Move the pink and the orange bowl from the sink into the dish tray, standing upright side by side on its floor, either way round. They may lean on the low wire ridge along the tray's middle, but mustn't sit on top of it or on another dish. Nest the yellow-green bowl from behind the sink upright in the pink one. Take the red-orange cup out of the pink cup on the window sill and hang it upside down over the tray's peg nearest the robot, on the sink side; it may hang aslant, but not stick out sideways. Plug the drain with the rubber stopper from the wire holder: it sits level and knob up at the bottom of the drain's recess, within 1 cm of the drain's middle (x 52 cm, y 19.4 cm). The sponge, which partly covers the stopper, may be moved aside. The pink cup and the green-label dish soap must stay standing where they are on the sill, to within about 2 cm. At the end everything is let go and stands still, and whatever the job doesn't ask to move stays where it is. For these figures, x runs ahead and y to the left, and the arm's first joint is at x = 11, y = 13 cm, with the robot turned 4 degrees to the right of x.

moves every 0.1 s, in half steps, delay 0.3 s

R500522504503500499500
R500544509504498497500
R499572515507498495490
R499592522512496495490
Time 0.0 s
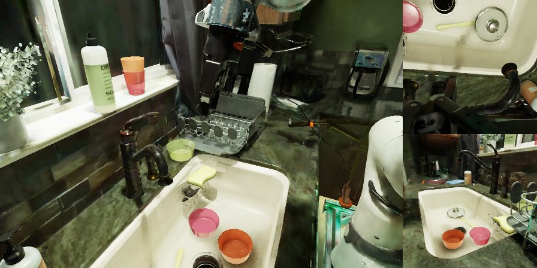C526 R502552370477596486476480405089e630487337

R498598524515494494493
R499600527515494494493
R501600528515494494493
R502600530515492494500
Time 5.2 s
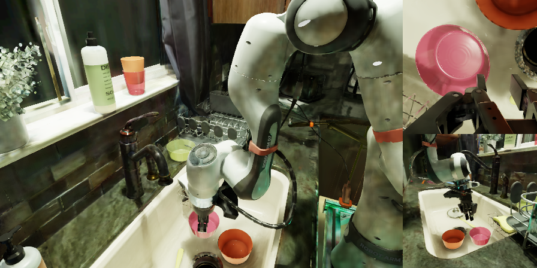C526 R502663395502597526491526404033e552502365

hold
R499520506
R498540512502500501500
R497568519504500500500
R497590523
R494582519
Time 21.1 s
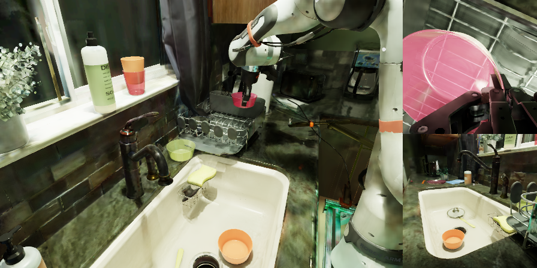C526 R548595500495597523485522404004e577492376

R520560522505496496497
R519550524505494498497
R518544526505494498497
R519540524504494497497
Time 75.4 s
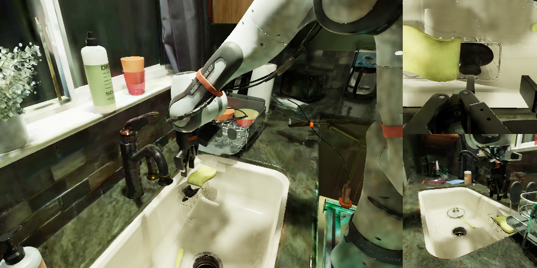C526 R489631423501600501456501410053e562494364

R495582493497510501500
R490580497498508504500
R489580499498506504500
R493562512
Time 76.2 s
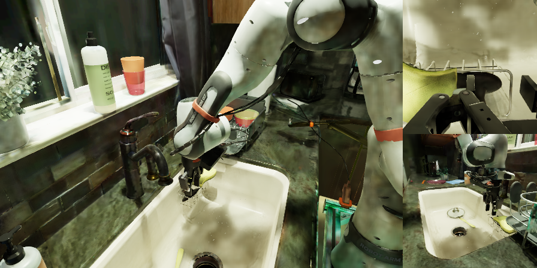C526 R493649423502600501451502413053e555500368

R498512542
R483518527
R470522513
R458530507
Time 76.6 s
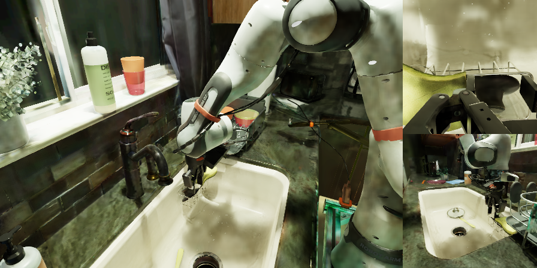C526 R495648428501600501450502413053e555501370

R453536507
R456540510
R458540514
R463538514
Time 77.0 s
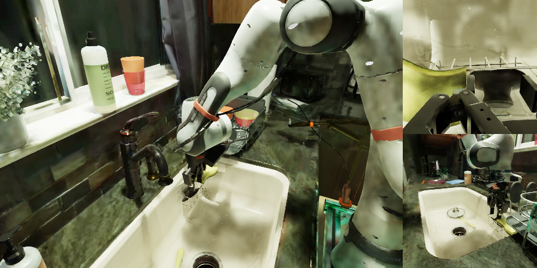C526 R493649429500600502451502413053e553503371

R471530512
R472528510
R473526508
R470528509
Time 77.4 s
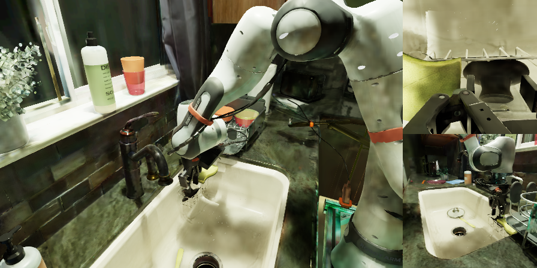C526 R490652431500600502451502413053e550506372

R471528507495500502500
R477526505493500501500
R480522503493500501500
R483520502493500501500
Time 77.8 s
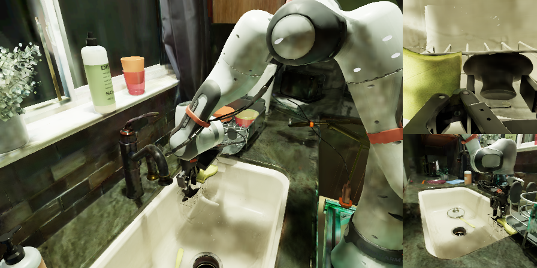C526 R488654432500600502451502413053e549507373

R484518500493500501500
R485516499493500501500
R487516500
R490512501
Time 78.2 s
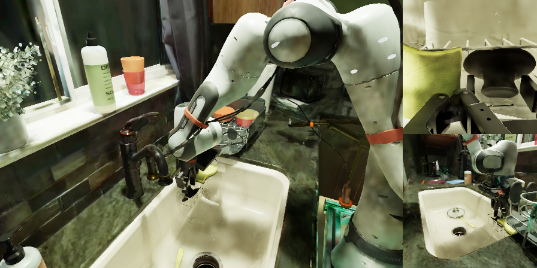C526 R487654432500600502451502413053e548508373

R495508502
hold
hold
R503496499
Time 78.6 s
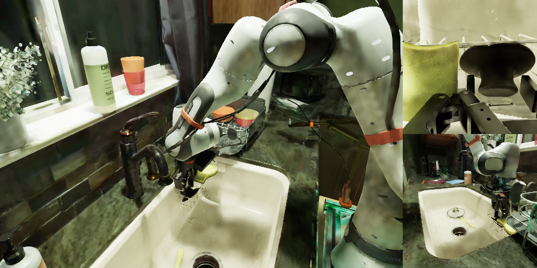C526 R485657432500600499451499413053e547510374

R504496497
R504496497
R504496497
R504496497
R504496497
R504496497
R504496497
R504496497
R504496497
R504496497
R504496497
R504498497
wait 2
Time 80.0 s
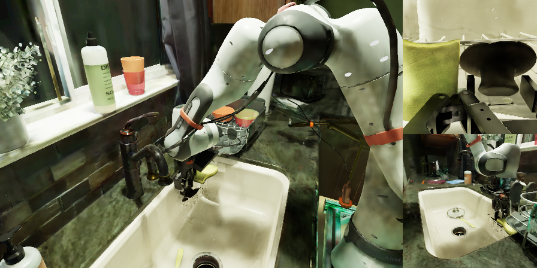C526 R485656432500600499451499413053e547510375

hold
hold
hold
R499500502503500499460
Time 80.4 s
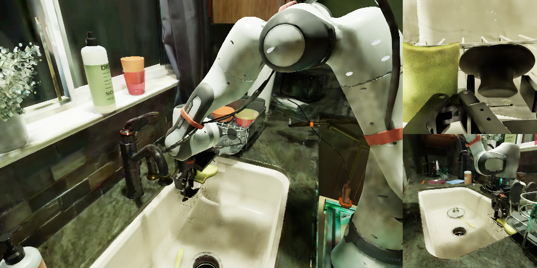C526 R486656432500600499451499413053e547510374

R499502502503500499460
R499500502503500499460
R497500501502500501460
R497500501502500501460
R497498501502500501460
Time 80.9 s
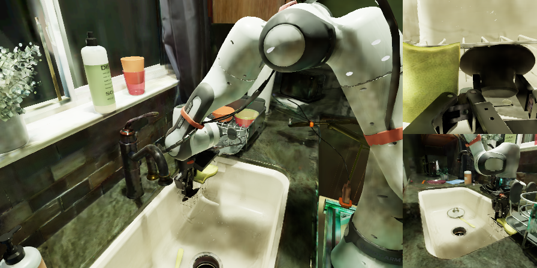C526 R486656432500600499451499413041e547510374

R497482501
R496466498
R497444496
R498422495
R504400484
R511378476
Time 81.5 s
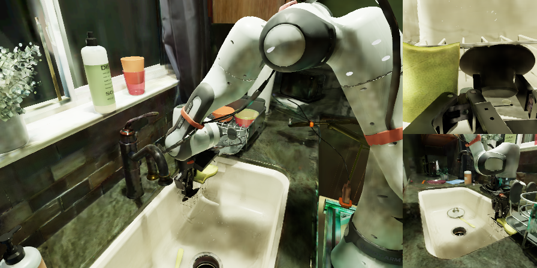C526 R486656432500600499452500413041e548508373

R517386468
R526406464
R530444471498504495490
R527472480498504495490
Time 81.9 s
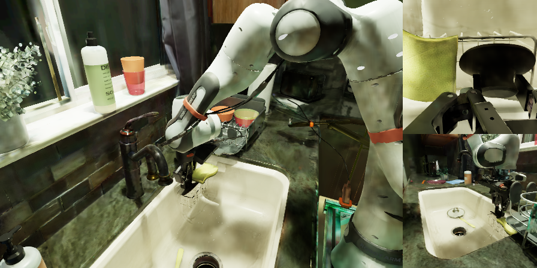C526 R485642430498600500453499412041e553502370

R518490492498504495490
R514498499498504495490
R511498501500504496490
R508496502
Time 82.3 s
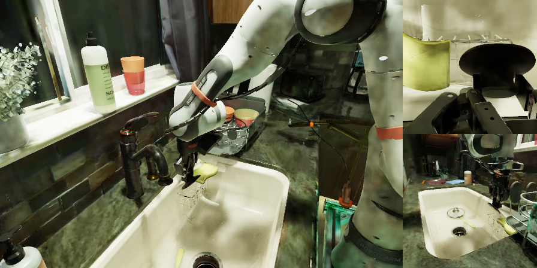C526 R487637426498600500452499412041e558498367

R505496503
R502496501
hold
R497496501
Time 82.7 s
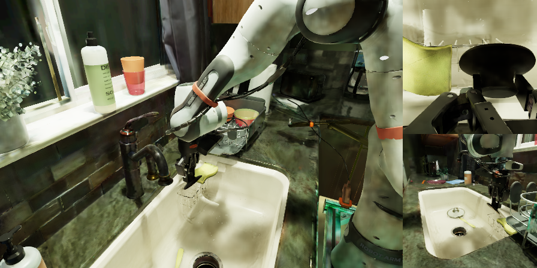C526 R489637427499600500451500413041e559497367

hold
hold
hold
hold
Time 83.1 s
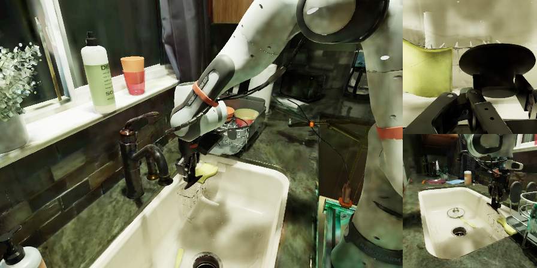C526 R489636426500600500451500413041e559497367

hold
R501502489501492498490
R505504478503484499490
R512508457503472499490
R521510436504462500490
R527512421506452501490
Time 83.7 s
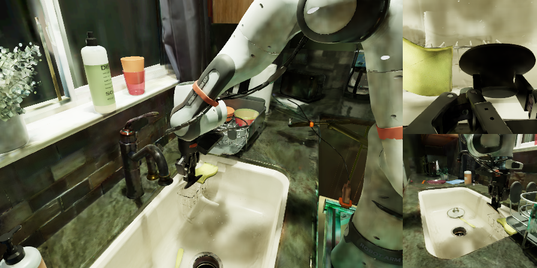C526 R489636426500600501453501412041e559497366

R529510413507446504490
R531508410509444505490
R532506408508442507490
R532506411507442508490
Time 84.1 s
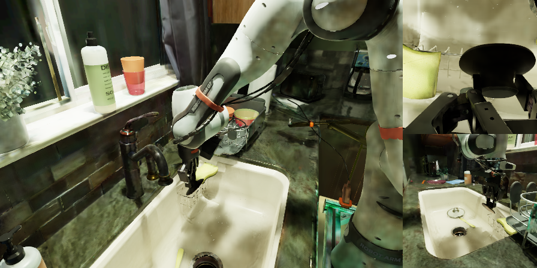C526 R491638417503600503470504405041e561495363

R532508411505442507490
R531512414503442511490
R530514416501442512490
R527520421498442517490
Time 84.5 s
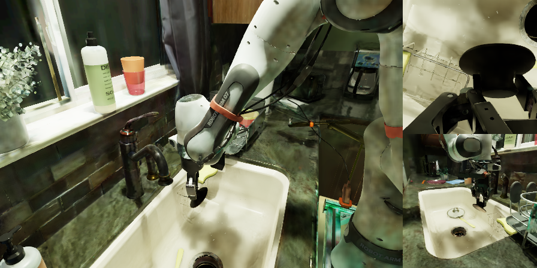C526 R495640403501600508499508400041e564492360

R527524426494442519490
R524530435489446524490
R525532445488450526490
R522536460487454529490
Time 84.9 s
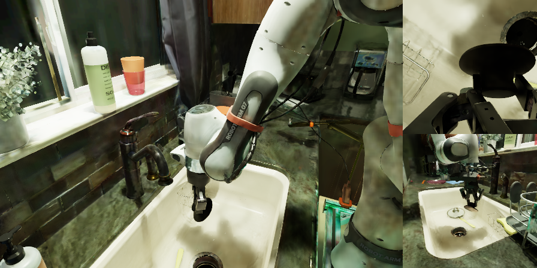C526 R497644390493600504526506404041e567491359

R519544469484456530490
R514552478481460531490e524552670
R509560480476460535490e539576710
R502566479473462538490e557604735
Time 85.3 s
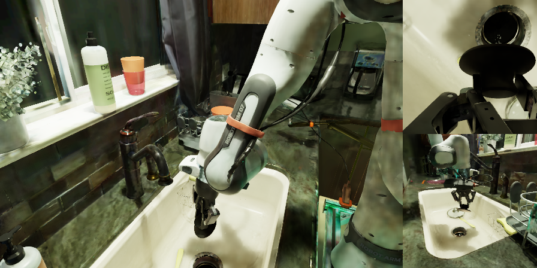C526 R500648382483598495544502410041e568492366

R494568474468464542490e573628742
R484576471465466543490
R478580470467470544490
R468558478476480535490
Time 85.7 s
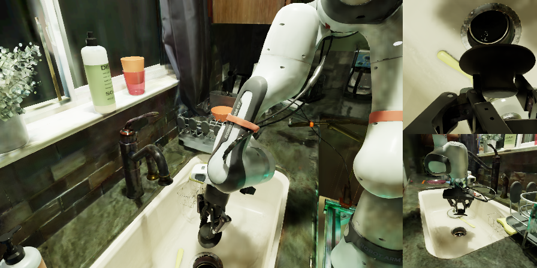C526 R504656378476595479561498421041e573500386

R462556486485488528490
R464552494493494521490
R470550500498494517490
R476548503500496513490
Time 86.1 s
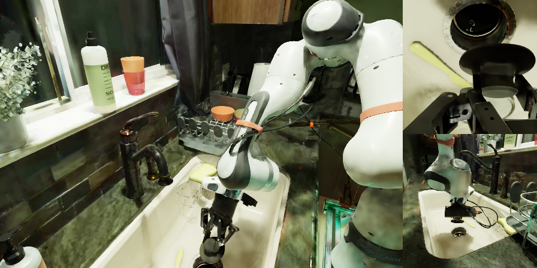C526 R505667374467586461571495430041e581518410

R480534507501498510490
R481532510502498508490
R483528511505500507490
R484526509505500507490
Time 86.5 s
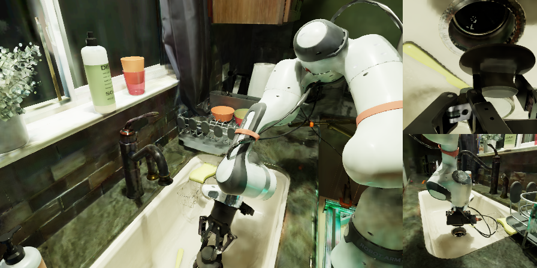C526 R504673373465583457572496431041e582526416

R486526508506500506490
R486526508506498506490
R488526509506498506490
R487524511506500506490
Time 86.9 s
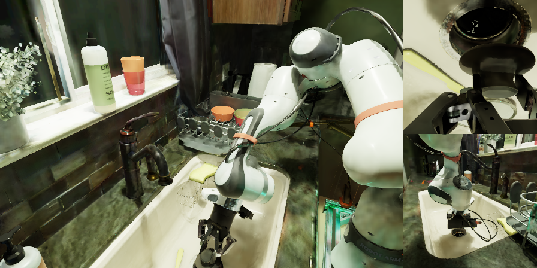C526 R503676373464583457572496431041e582531418

R487518511506500506490
R488512509506500506490
R488508509508500507490
R488506509508500507490
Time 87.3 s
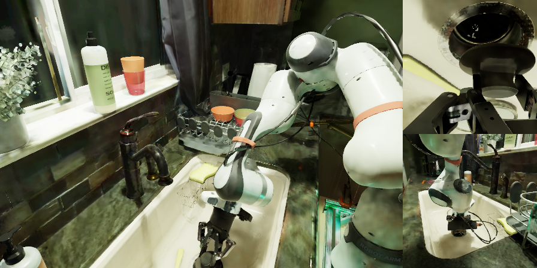C526 R503679373464583457573495431041e581533419

R490504510506500506490
R491504509506500506490
R492504507504500505490
R493502505
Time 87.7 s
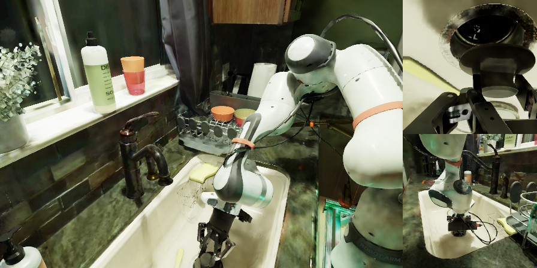C526 R503679373464583457573497431041e581534419

R496500503
hold
hold
hold
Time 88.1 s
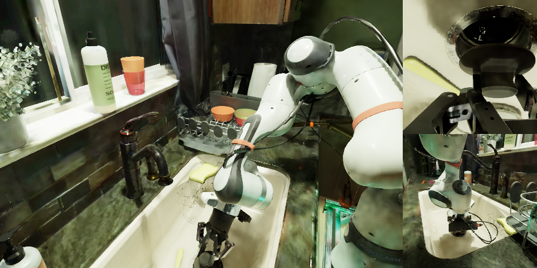C526 R502680374462583459573499432041e581536420

hold
R502506501
R503512504
R504520505
R504528505
R504532505
R502534501
R500526500
